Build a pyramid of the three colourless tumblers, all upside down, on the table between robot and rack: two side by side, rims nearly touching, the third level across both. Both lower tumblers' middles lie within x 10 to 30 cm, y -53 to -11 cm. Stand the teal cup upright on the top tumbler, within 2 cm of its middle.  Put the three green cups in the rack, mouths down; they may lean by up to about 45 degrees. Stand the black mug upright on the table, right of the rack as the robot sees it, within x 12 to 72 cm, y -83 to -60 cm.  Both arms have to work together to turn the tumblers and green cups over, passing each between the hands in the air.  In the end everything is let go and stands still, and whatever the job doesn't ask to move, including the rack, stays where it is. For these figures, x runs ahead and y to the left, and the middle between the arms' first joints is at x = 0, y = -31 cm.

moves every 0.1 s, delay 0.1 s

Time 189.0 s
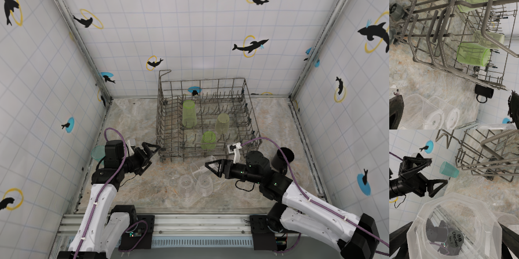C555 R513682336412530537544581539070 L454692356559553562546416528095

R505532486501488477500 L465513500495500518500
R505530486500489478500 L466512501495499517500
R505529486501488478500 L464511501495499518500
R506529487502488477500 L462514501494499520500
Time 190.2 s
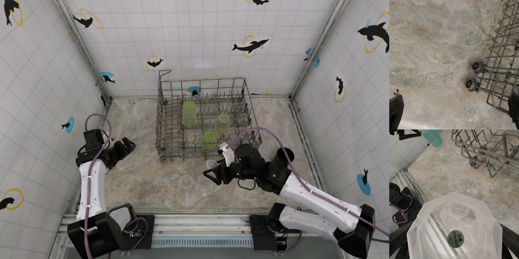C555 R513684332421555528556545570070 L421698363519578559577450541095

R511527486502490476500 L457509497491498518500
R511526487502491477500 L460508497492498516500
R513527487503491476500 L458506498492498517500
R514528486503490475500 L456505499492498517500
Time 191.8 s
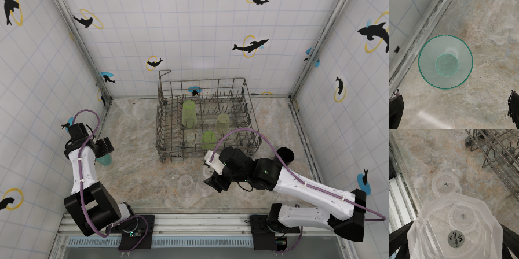C555 R513686327439574528545504589070 L390704366482587547586491550095

R512523493496498486500 L490508499497499504500
R513522493495499487500 L493508498497499502500
R514522492495499488500 L495508497497499501500
R514522492494499488500 L496509497497499501500
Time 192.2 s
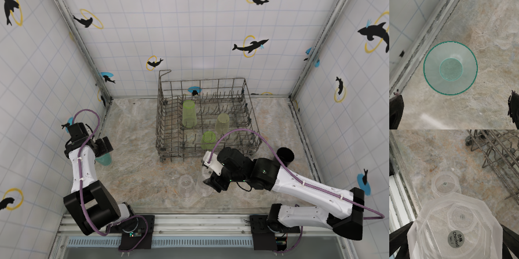C555 R512687328440575528544501590070 L388704367479586547586493551095

R514522491494499488500 L496509497497499501500
R513520492495500489500 L496509497497499501500
R511515493496500491500 L497509496497499501500
R509510495497500494500 L498507496
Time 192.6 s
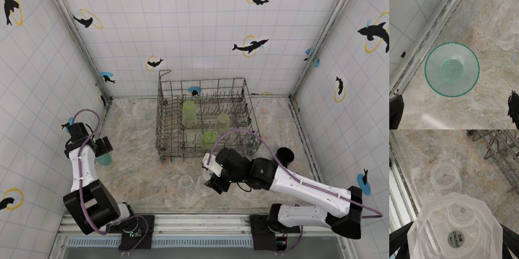C555 R513690326445579526543501590070 L387704367478586546586494551095

R506506497498500496500 L499505497
R504503499 L499502498
hold
hold
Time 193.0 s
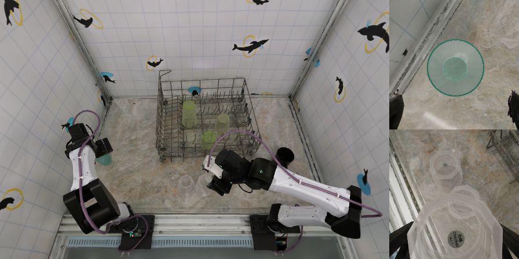C555 R515692325449582524543501590070 L387706366477587545585496552095

hold
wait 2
R486498508502501503500 L499507504503501501500
R473496514504501506500 L497514507505501503500
R464498519505501507500 L497524506505500502500
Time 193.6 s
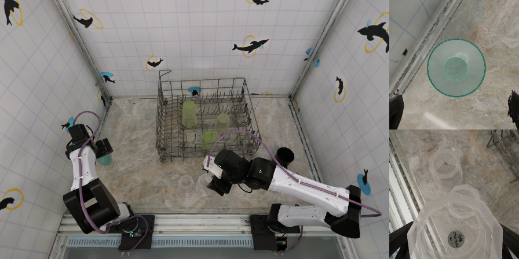C555 R515693326449583524543501590070 L387708366477587545585496552095

R460498520506501508500 L497526507505500502500
R460498519506500508500 L494523511503500501500
R462497517505500508500 L493520515
R470495513505500507500 L493511515
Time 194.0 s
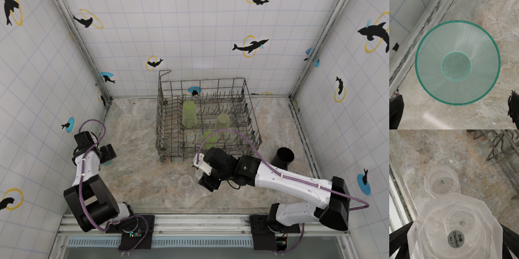C555 R505696331449582526544499590070 L387718366477587544585496552095

R477498509504500507500 L492505515502500500500
R482502506504500506500 L492500516501500500500
R486504504503500505500 L492498515
R490508502502500503500 L490491518502500500500
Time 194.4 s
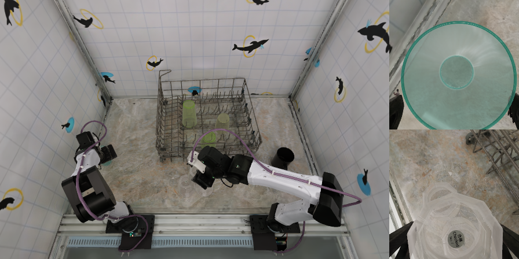C555 R500696334446579528544498590070 L385724368478588542585496552095

R494511500 L490487519503500501500
R497513499 L490488519503500501500
R498515499 L492490516
R498513499 L493491513
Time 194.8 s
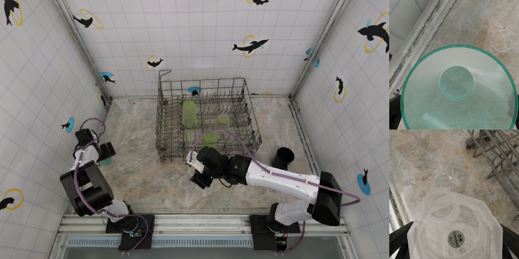C555 R499697334444578529544498590070 L383723372478588542585496552095

R498514499 L494490512
R499514498 L496490510503500501500
R499513498 L496490509503500501500
R499510499 L496490509503500501500
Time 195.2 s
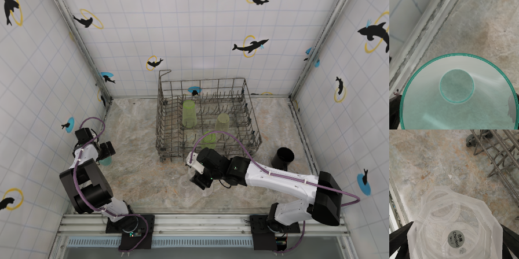C555 R499700334445578529544498590070 L383724373479588542585496552095

R498507499 L496490509
R498507499 L497491507
R498507498 L499495504
R499508498 L501499502
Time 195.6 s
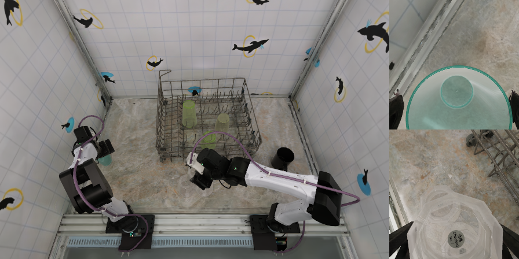C555 R499700334444578529544498590070 L381721374477587544585496552095

R499506499
R499503500
hold
hold
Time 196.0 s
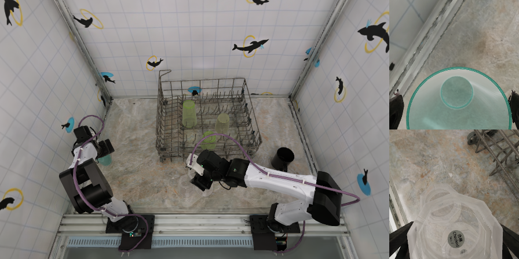C555 R499702334444578529543498590070 L381721375477587544585496552095

hold
hold
hold
R500501499499500499526 L500500500500500499495
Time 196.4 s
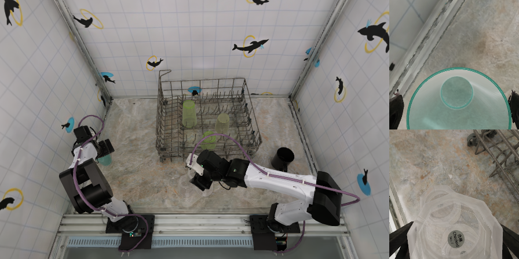C555 R498702334444577529543498590070 L381721375477587544585496552095

R500501499499500499526 L500500500500500499495
R501501499499500499515 L500500499500500500490
L501501499500500500490
L501501499500500500490
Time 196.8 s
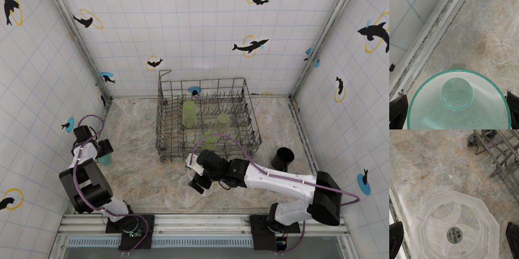C555 R498702334444577529543498590095 L381721375477587544585496552085

L501501499500500500490
L501501499500500500490
L501501499500500500490
L501501499500500500495
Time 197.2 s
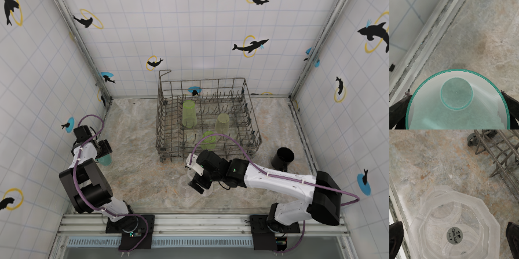C555 R498702334444577529543498590095 L381721375477587544585496552076

L501501499500500500495
R509496496498500497500 L505493493497501497495
R516492492497500495500 L510484486494501495505
R519485491498500495500 L521474484494507494500
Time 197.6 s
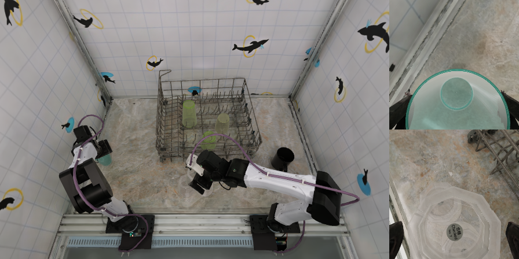C555 R499702333446579528543498590095 L381721375478587543585496552076

R520477490 L530465484496512495500
R517475491 L531465486499514496500
R516474492 L538470485499517497500
R516475493500501500500 L543476483499519498500
